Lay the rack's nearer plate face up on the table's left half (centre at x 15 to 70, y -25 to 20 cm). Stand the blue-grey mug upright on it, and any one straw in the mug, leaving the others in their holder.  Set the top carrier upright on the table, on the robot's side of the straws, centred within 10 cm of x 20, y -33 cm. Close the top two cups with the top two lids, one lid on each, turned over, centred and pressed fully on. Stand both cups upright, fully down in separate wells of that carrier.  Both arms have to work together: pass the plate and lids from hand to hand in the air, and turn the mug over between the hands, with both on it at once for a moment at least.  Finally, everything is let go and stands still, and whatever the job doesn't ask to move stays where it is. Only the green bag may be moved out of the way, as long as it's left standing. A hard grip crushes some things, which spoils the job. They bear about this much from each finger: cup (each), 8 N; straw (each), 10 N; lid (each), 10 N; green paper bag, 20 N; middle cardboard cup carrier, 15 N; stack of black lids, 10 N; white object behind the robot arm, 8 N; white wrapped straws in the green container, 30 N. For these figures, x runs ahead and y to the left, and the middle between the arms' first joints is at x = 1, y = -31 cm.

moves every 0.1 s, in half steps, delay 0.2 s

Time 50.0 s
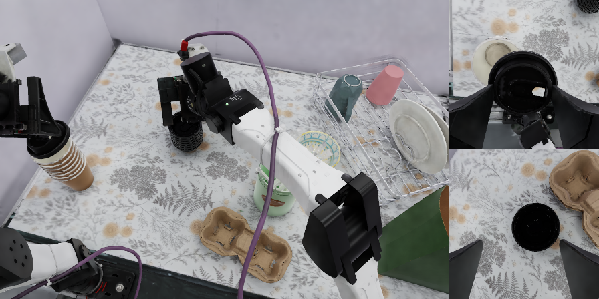C558 R477648366454559567589523540092 L411629337518585550598484493070

R513582495494496465500 L478534493498498519500
R513580495492496467500 L480530494498498517500
R513582493493498469500 L481528496500500516500
R513582493493498469500 L483526498500500516500
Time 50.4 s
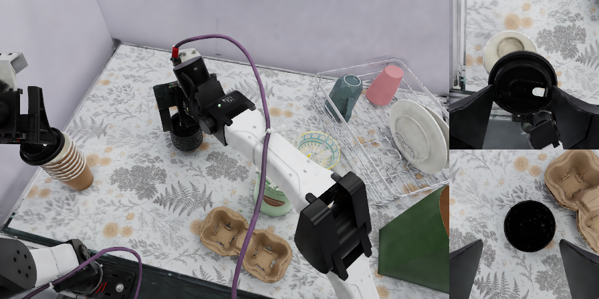C558 R477652366459562567590514542092 L408632336509586551600493494070

R513580493493498469500 L487526499499500515500
R513576493492498473500 L492520500498502511500
R513570493490498476500 L492516502498500507500
R517564492489500480500 L494514501
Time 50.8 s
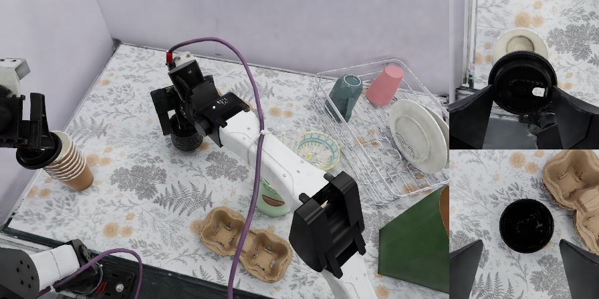C558 R477654367462563567590508543092 L406634335503586551600500494070

R515560492490500482500 L498516500
R514562490490500482500 L500516500
R515562492490500482500 L502516500
R512556491490500484500 L501512498
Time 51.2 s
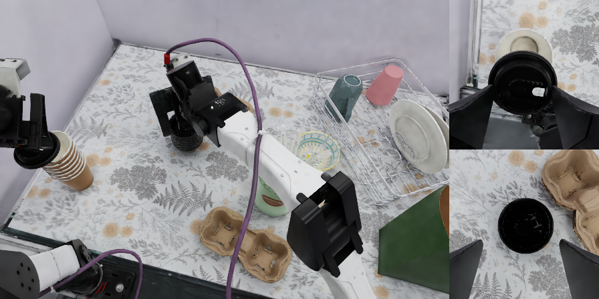C558 R477655367463564567590507544092 L405634335501586551600502495070

R508542492493500489500 L500508500
R503516495497500495500
R500496498
R500492500
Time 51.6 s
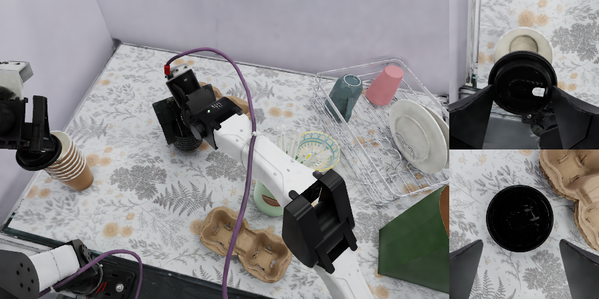C558 R479663366468570564590502543092 L405636335502586550600501494070

R499492502
R499492502
R499492502
R499492502
R499492502
R498492500
R498492500
R498494500
R500494500 L501500504
R500494500 L502502508
R498494500 L502504516499502496500
R498494500 L500504527
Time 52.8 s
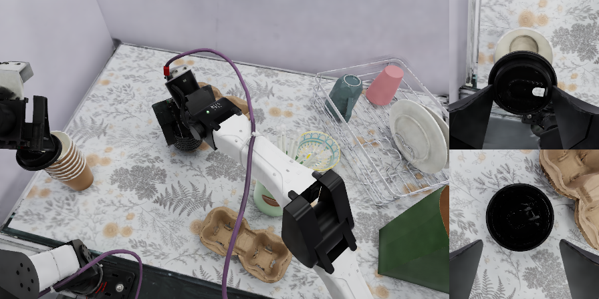C558 R479663365468570563590502544092 L405636335502587550600501494070

R500494500 L499502531
R500494500 L502498533503500495500
R498494500 L503492530507498496500
R500494500 L501486522507496496500
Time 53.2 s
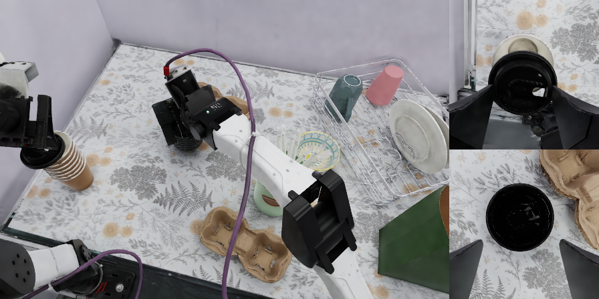C558 R479663365468570563590502544092 L405639338504588547600499492070

R500494500 L503488520508496498500
R500494500 L504494518507496496500
R500496500 L504500518507496496500
R500496500 L504502516505496495500
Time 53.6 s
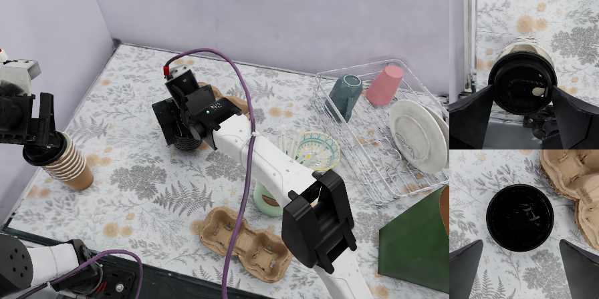C558 R479663365468570564590502544092 L405639340504588548600500492070

R500496500 L504502509503496495500
L506498507503496495500
L505498505503496495500
L507498504501496496500
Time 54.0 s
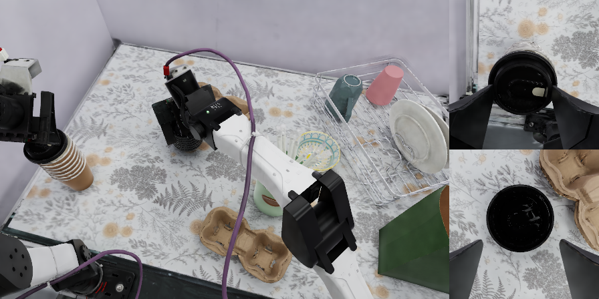C558 R478663366468570564590502544092 L405640342504587549600500492070

L507498504501496494500
L507498502501496496500
L503498503
L502498501
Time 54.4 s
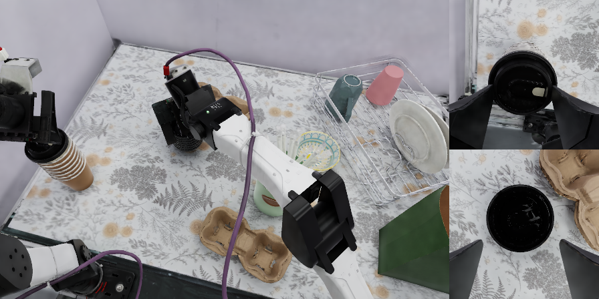C558 R478663366468570564590502544092 L405640342504587549600499493070

hold
hold
L502500501
L500504500
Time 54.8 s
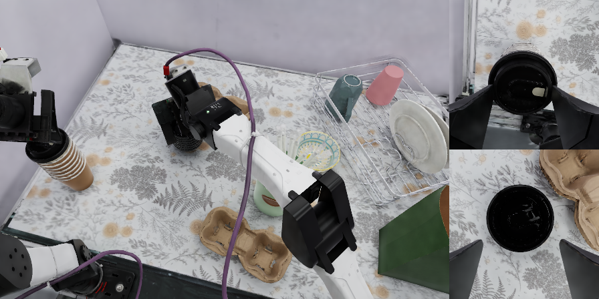C558 R478663366468570564590502544092 L405640342504587550600498494070

L500510500
L501518498
L501520496
L501518496
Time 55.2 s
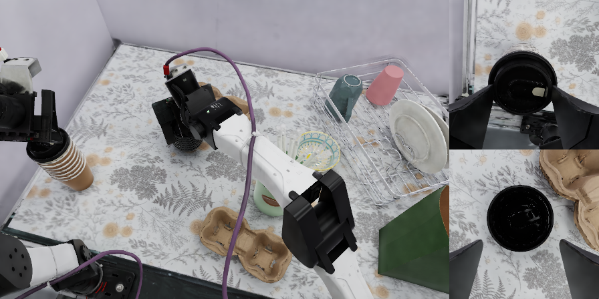C558 R478662366468570564590502544092 L405641342505587549600498494070

L501512494
L502518491
L502522489
L500516492
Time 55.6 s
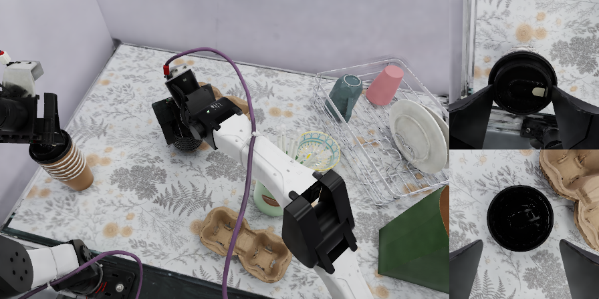C558 R478662366468570564590502544092 L406643342505586551600498494070

L502516489
L500516490
L502516489494500499500
L501516487494500499500
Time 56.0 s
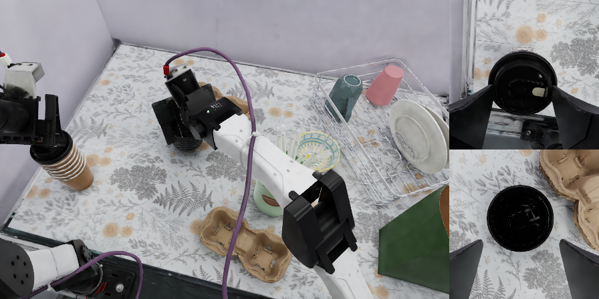C558 R478662366468570564590502544092 L406643343504585553600499494070

L501516487494500499500
L501516487493500498500
L501514487491500498500
L500514490491500498500
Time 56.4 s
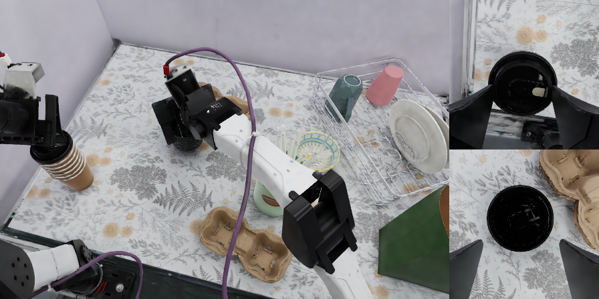C558 R478662366468570564590502544092 L406643343504584553600499494070

L500514490491500498500
L500514490491500498500
L502514489491500498500
L502512489493500498500
L502512489493500498500
L500512490493500498500
L502512491491500498500
L502512489491500498500
L502512489491500498500
L500510490494500499500
L502510489494500499500
L502510489494500499500
L500512490491500498500
L500508492494500499500
L500502492494500499500
L501490494
L497480497498500499500
L496466499
L496452501502500501500
L500426498
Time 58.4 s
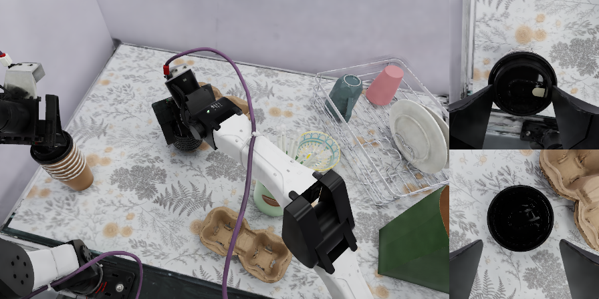C558 R478662366467570564590502544092 L406643343505586552600498494070

L500398498509500504500
L500370498516500506500
L500362492518500508500
L503380487518500506500
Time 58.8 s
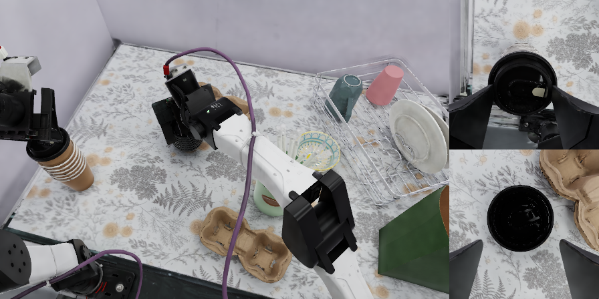C558 R478662366467570564590502544092 L406635343506586550600497494070

L505400485515500505500
L503434487511500504500
L501454494509500504500
L498464499511500504500
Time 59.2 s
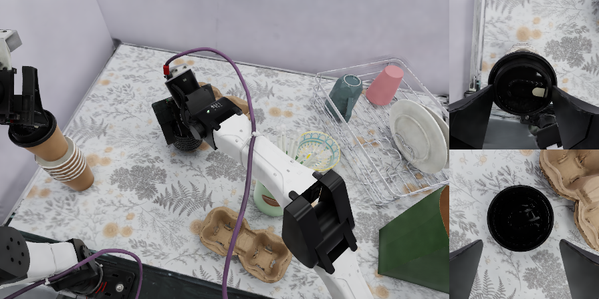C558 R478662366467570564590502544092 L406622341504584553600499494070

L497464503514500505500
L496460507515502505500
L494460508516500506500
L496464507515502505500
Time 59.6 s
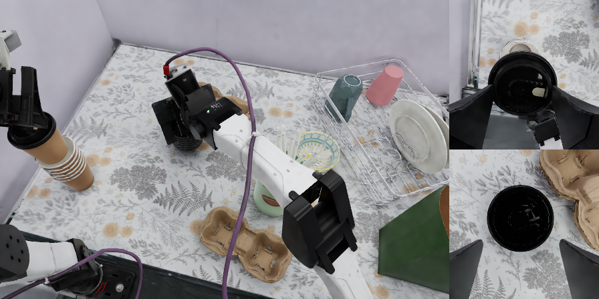C558 R478662366467570564590502544092 L407622340505585552600498494070

L497476505511502504500
L499486504507502502500
L500490502505502503500
L500492502
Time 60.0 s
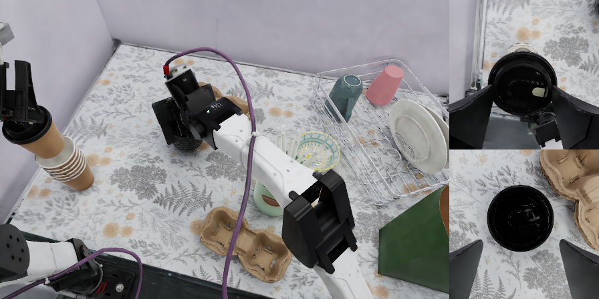C558 R478662366467570564590502544092 L406619341504583555600499494070

L500494502
L500496502
L501498504
hold
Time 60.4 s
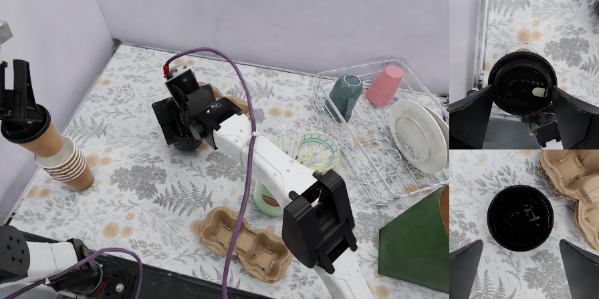C558 R478662365468570564590502544092 L406618340504582556600500493070

hold
hold
hold
hold
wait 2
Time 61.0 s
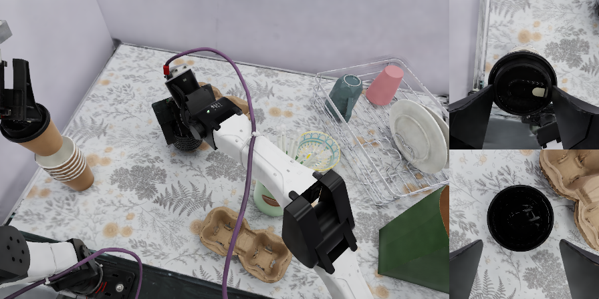C558 R478662365468570564590502544092 L406618341503582557600501493070

R497488488 L519502493500506500500
R496474476 L540504488500512500500
R505458468500502500500 L569506479498522500500
R515440461 L586514471496526499500
R526432461502506500500 L591520466494526499500
R525452474502506500500 L557526472489514498500
R537466483500508498500 L555526472487512499500
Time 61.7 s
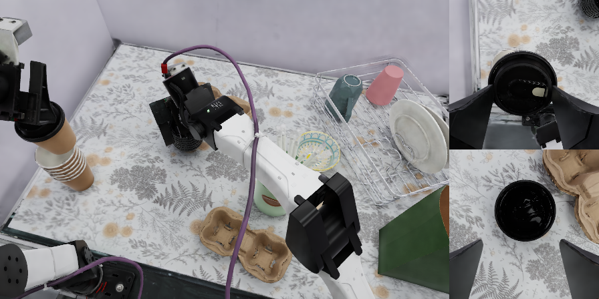C558 R479655361466569564590503544092 L419616339512580559597503477070

R551480488497510495500 L557524472488514501500
R565482489494510493500 L577528467486520501500
R554484493497510495500 L557524470488514501500
R569476504499510496500 L552522469488512501500
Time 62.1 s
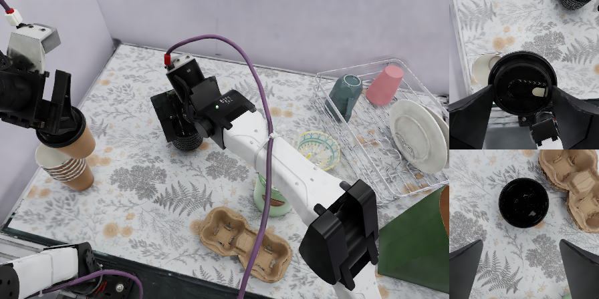C558 R482648358467569564590503544092 L430616336520580557593503463070

R577474511499510496500 L554524469486512503500
R589476512497510497500 L574526464484520504500
R570486508497508497500 L554526469486512503500
R567486507497506497500 L546524470487508505500
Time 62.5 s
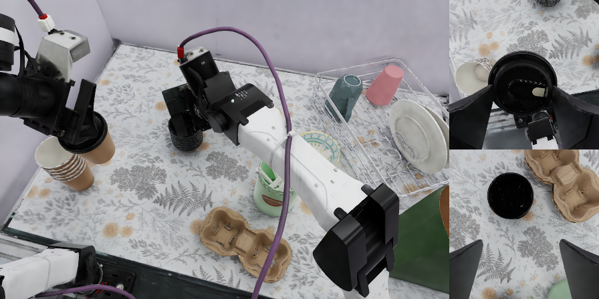C558 R491642358470569566592503539092 L442616332528580554587503450070

R565486505497504495500 L550524469487510505500
R576484507497504495500 L567524463487518507500
R565490507497502495500 L549522472489512505500
R569484506497504495500 L548524476489510507500
